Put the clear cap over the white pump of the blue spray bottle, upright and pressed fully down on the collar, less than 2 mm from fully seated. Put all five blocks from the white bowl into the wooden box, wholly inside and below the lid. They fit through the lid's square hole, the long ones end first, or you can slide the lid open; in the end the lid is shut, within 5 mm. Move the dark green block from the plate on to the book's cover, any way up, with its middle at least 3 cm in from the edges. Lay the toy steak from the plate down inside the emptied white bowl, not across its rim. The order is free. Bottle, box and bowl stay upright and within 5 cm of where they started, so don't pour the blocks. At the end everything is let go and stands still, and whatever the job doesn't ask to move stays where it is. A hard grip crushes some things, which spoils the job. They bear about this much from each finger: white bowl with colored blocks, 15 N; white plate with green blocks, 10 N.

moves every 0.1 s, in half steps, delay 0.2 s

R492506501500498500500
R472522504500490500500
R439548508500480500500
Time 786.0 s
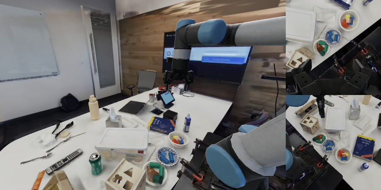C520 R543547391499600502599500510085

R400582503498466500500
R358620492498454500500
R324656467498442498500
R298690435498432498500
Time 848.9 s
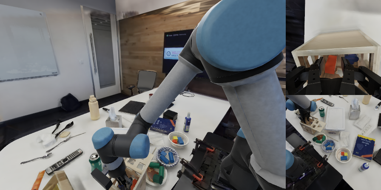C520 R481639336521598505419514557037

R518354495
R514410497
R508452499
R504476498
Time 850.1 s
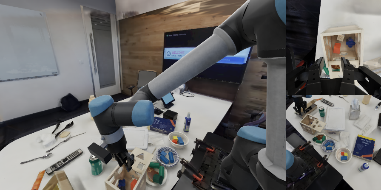C520 R483610336520598505419514557037

hold
hold
hold
hold
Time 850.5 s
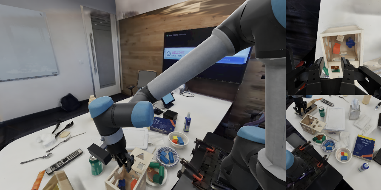C520 R483611336520598505419514557037

hold
R501502508500504500500
R504510532500514502500
R509522569502532504500
R518538616504552504500
R530552663506574506500
R549566704507594509500
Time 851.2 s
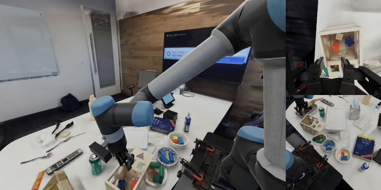C520 R483612339520598504422513562037

R575578738509614509500
R566562691508592507500
R591568705510604507500
R621572717511616509500
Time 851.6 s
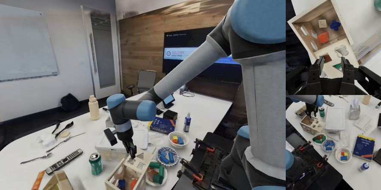C520 R488619361517598500448509585037

R602558672510594507500
R635564688510610507500
R665568692510622507500
R637554652508600505500
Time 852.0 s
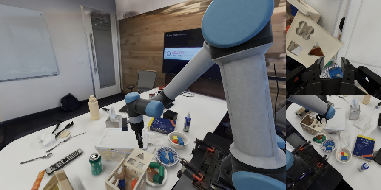C520 R499627386514599498489504599037

R669560659510614507500
R694560652512624507500
R660548618510600505500
R684548614510610505500
